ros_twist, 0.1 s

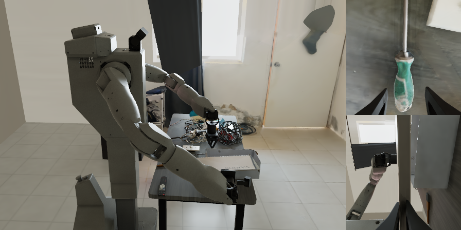R 560 -356 164, 14 99 -4, 0 -4 -100, 8. L 545 128 72, 2 0 -100, -8 100 -1, 45. Base. Camera 292 -1654 931, 0 94 -34, 100 0 0

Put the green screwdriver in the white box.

right_twist: {linear: {x: 0.000, y: 0.000, z: 0.000}, angular: {x: 0.00, y: 0.00, z: 0.00}}
right_gripper: {position: 0.000}
left_twist: {linear: {x: -0.007, y: 0.003, z: -0.026}, angular: {x: 0.00, y: 0.00, z: 0.00}}
left_gripper: {position: 0.044}
cmd_vel: {linear: {x: 0.000, y: 0.000}, angular: {z: 0.00}}
